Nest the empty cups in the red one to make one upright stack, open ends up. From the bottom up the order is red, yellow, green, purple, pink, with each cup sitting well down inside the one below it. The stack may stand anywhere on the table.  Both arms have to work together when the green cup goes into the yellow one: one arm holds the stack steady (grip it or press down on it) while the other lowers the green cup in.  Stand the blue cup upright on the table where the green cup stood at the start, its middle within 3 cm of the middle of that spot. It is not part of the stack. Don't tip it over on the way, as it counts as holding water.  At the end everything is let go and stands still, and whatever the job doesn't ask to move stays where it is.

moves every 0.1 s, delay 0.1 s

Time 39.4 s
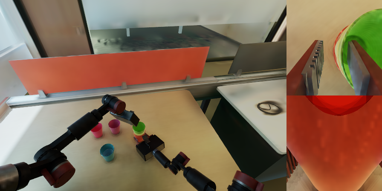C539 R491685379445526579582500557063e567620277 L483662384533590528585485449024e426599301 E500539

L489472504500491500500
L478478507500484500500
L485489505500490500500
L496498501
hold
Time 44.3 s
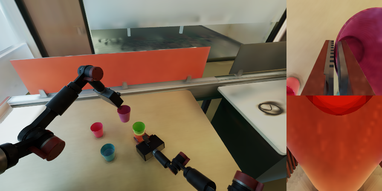C539 R491685379445526579582500557063e567620277 L469634390537590522575485435003e416585310 E500539

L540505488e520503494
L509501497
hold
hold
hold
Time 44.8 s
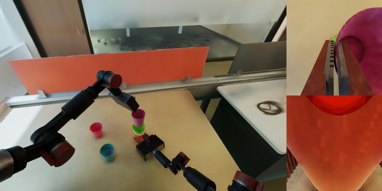C539 R491685379445526579582500557063e567620277 L485636385537590522574485435003e426585308 E500539

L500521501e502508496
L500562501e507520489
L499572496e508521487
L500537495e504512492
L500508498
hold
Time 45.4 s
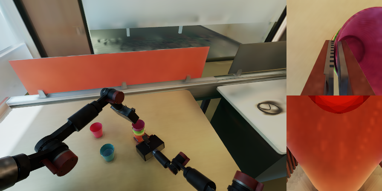C539 R491685379445526579582500557063e567620277 L484658385537590522575485436003e428591304 E500539

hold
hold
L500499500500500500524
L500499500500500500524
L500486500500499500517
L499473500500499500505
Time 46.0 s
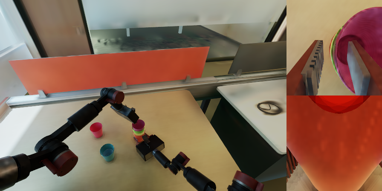C539 R491685379445526579582500557063e567620277 L484657385537590522575485435024e428592304 E500539

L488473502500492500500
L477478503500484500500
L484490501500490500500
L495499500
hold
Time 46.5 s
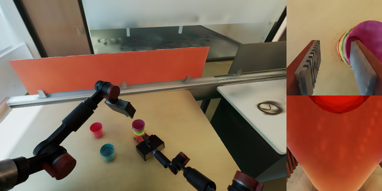C539 R491685379445526579582500557063e567620277 L478646386533590527583485447026e425596303 E500539

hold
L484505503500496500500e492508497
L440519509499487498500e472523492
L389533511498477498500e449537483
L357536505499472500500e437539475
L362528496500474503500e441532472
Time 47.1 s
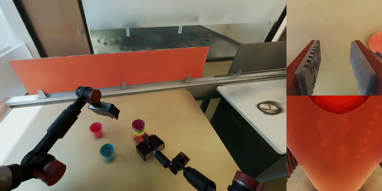C539 R491685379445526579582500557063e567620277 L447655389529590533593482467026e413604299 E500539

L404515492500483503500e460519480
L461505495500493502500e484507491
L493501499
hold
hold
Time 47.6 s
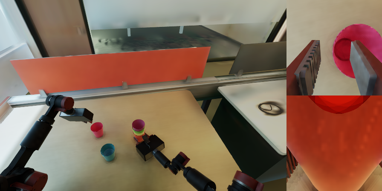C539 R491685379445526579582500557063e567620277 L414661388518591539598486488026e397613291 E500539

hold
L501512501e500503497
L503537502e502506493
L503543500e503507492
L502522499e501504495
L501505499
